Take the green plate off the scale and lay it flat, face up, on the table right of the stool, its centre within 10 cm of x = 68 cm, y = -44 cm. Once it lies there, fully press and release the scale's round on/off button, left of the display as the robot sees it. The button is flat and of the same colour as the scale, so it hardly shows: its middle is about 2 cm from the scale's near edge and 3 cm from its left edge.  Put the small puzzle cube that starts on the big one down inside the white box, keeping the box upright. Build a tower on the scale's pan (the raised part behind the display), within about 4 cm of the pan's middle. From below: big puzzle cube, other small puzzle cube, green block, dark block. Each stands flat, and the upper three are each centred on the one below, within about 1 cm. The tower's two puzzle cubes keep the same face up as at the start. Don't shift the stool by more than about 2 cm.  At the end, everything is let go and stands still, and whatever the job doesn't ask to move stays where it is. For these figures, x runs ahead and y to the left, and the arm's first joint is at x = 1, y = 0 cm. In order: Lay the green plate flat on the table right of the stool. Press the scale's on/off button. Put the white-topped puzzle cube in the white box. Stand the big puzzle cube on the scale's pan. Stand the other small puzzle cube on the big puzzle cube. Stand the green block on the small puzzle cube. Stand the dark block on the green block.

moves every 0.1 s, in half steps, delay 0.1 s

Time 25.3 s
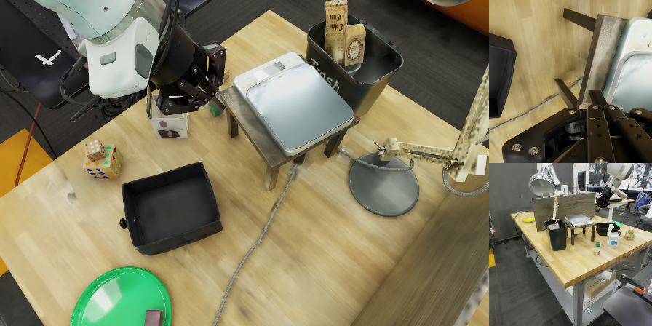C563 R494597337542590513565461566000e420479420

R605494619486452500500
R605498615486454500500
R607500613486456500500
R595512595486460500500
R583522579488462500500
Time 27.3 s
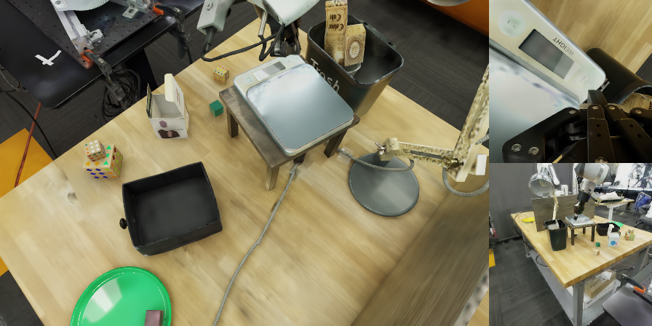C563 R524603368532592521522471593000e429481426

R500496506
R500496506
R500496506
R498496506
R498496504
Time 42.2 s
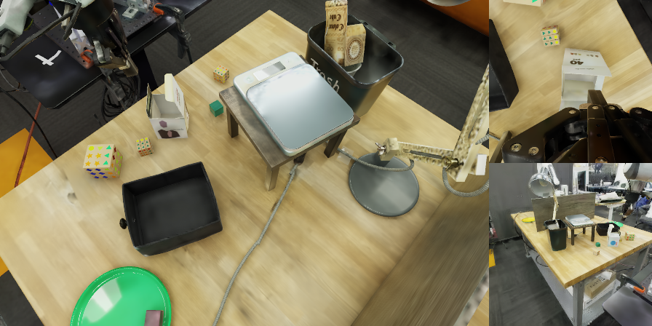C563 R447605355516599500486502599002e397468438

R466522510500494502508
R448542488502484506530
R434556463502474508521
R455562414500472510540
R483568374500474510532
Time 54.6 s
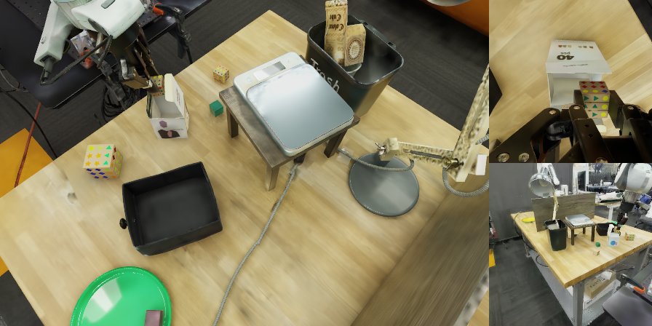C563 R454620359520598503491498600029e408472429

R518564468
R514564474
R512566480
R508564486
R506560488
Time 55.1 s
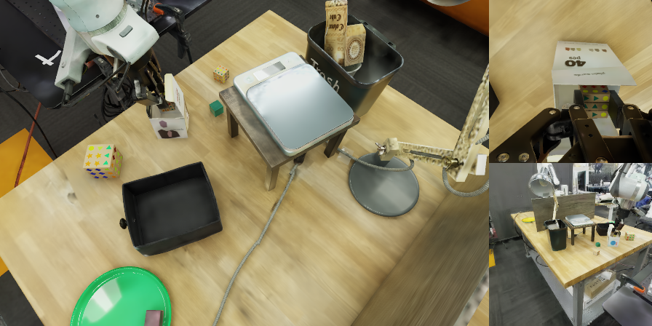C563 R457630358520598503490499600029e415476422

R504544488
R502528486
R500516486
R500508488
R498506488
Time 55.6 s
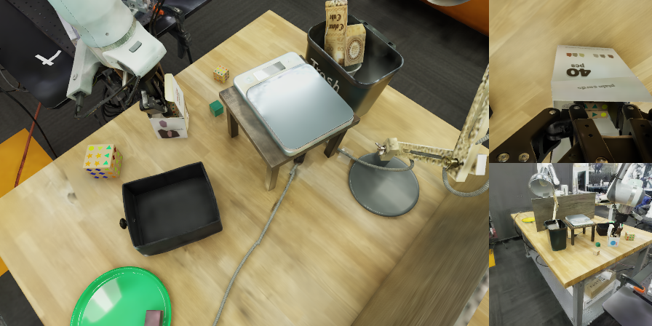C563 R457635357519598503490499600029e418479418

R498506490
R496506492
R498506496
R500504498
hold
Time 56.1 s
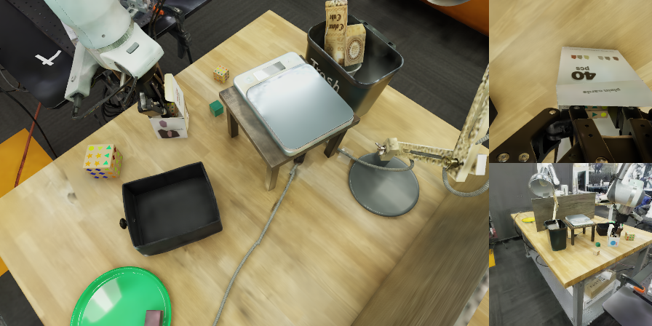C563 R457635356520598502491500600029e418480417

hold
hold
hold
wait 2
R498498500500500500514
hold
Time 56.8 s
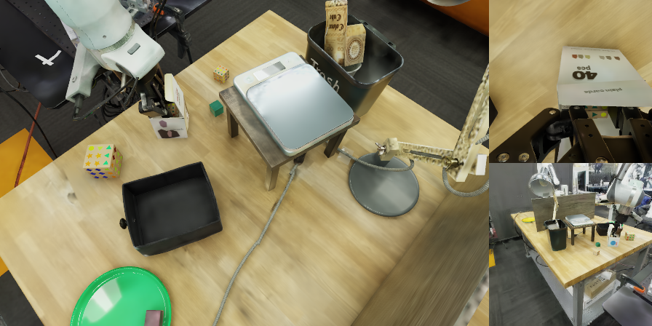C563 R457635356520598502491500600029e418480417

hold
R498498500500500500496
R498498500500500500490
R498498500500500500493
hold
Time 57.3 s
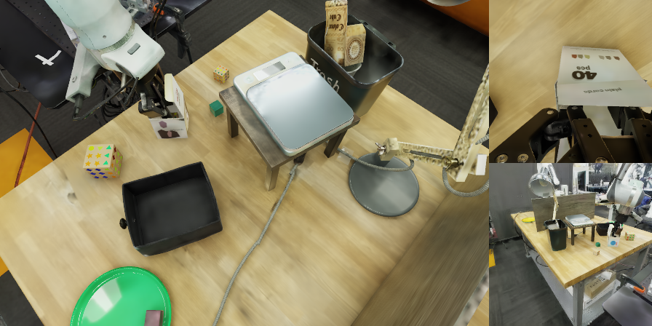C563 R457635356520598502491500600033e418480417

hold
R494478500
R490456500
R486432500
R484416508
R480392518
R476376526
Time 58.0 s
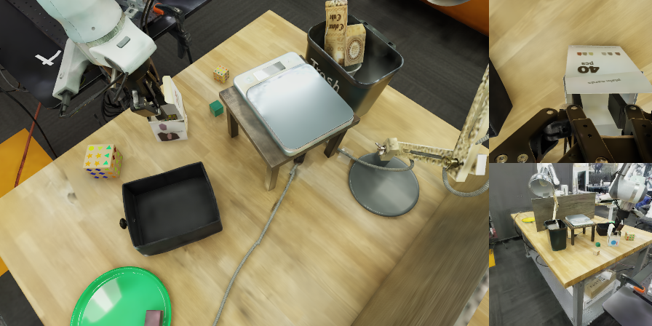C563 R455627352520598500490502599033e413476421

R448396508506502500509
R424420489506506500509
R394474459506508502520
R375518437506510504514
R369550421506506504523
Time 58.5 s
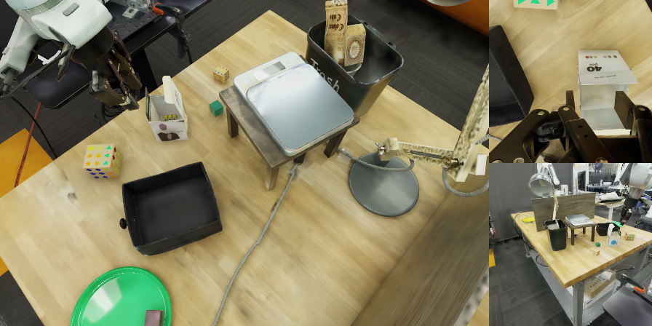C563 R439614344521598499495503600056e404473425

R375568407506506504513
R399580409506504502523
R419586415506504502514
R457582440506504502511
R486576460506502500500
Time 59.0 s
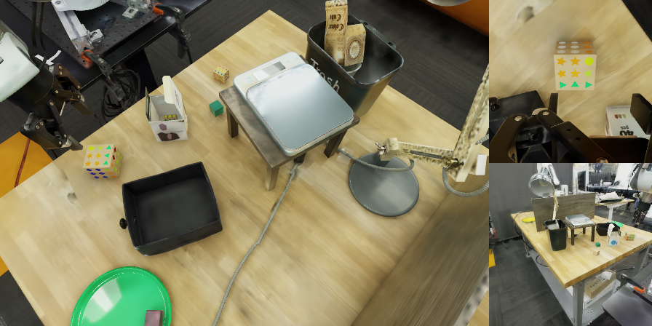C563 R420624330520598498499502600080e405477415

R508552480
R514532488
R512516492
R510506494
R508504496
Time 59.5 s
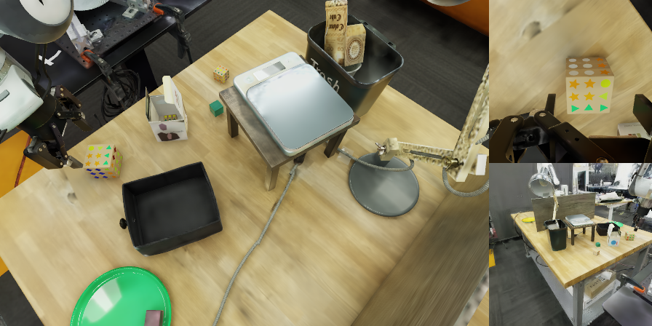C563 R420630328520598500499500600080e408482408

R506504498
R504504500
R502506500
R502504500
hold
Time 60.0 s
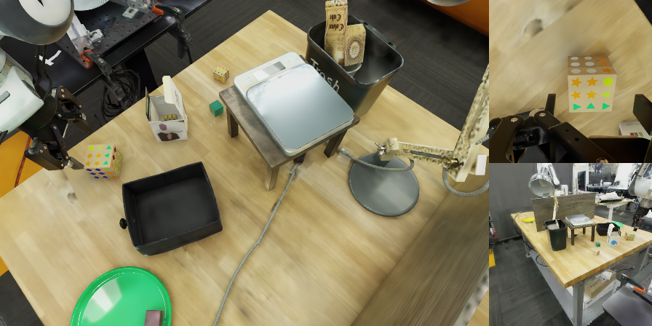C563 R421631328520598500499500600080e408482407

hold
hold
hold
hold
hold
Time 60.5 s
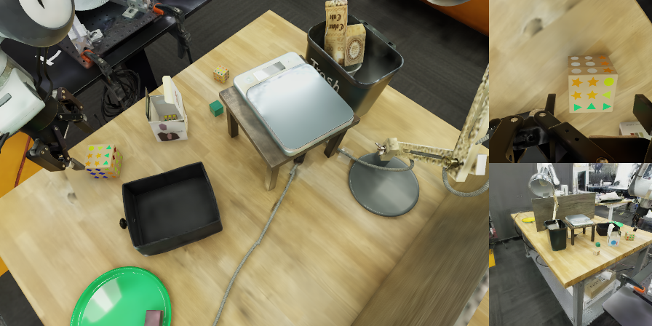C563 R421631328521598500499500600080e408483406

R504518500
R508538496
R512560496500496500500
R512576494
R508576494498496504500
R504570496496496504500
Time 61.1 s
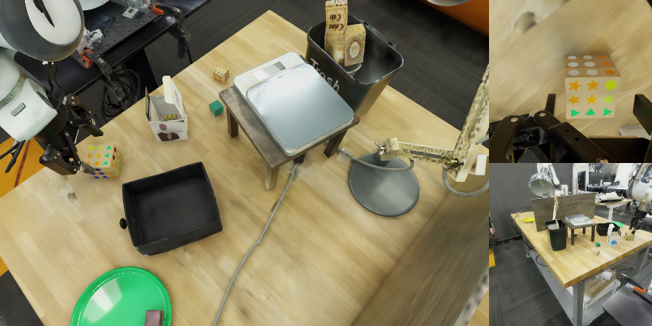C563 R424639329522597502498498600080e409486403

R500546494496498504500
R496526492
R494508490
R494500488494500502500
R496498490
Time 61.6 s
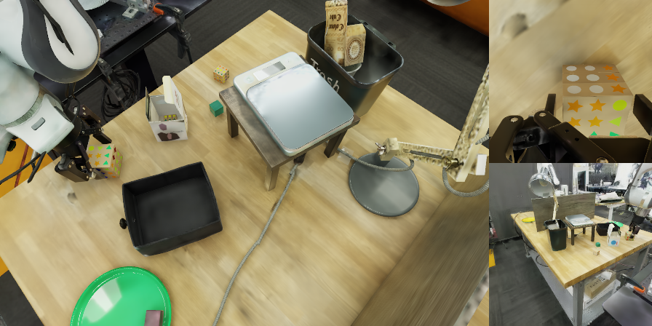C563 R424645329522598503497498600080e411490398

R496500494
R496500498
hold
R496502504500500502460
R496502506500500502460
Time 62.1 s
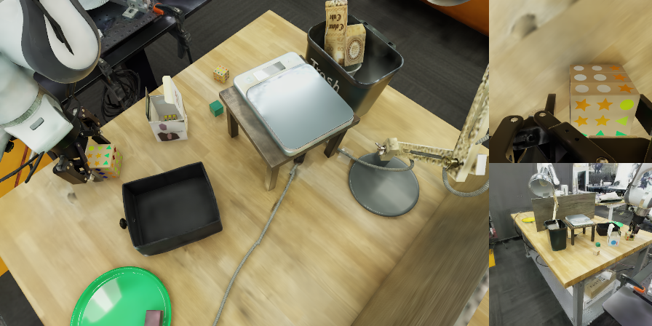C563 R424645327521598501497500600076e411490398

R496502506500500502460
R498502506500500502460
R498502504500500500460
R498502504500500500460
R498502504500500500460
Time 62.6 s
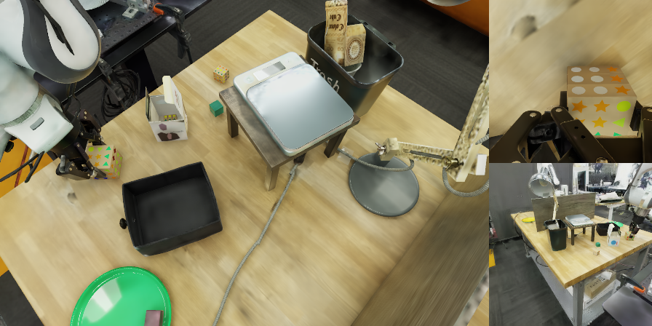C563 R424645327521598500497500600057e410490399

R498502504
R498502504
R498502504
R498474506
R498448506
R522408510500508500490
R544372514502518502490
R582350525504530500490
R610344537504538500490
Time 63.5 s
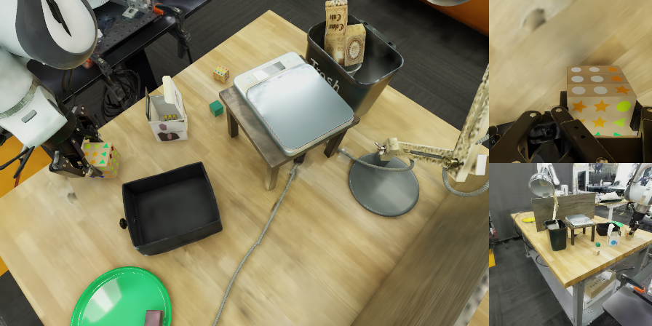C563 R428634325520598498503502600057e410485405

R624348545504542498490
R624354551506544500490
R620362549506544500490
R616368547506544500490
R620378543506546500490
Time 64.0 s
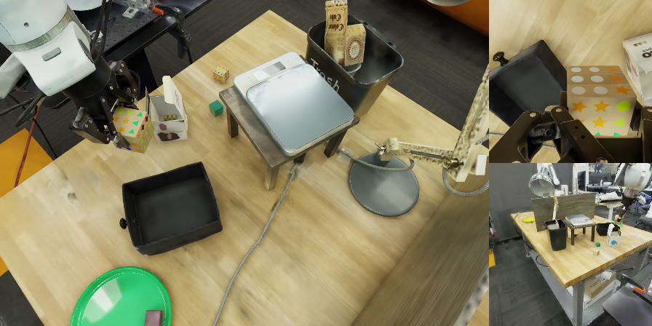C563 R456607330520598491530502595057e410475423

R622386541506548500490
R632402537506550502490
R640414531506552502490
R650438529506554504490
R658456524504556504490
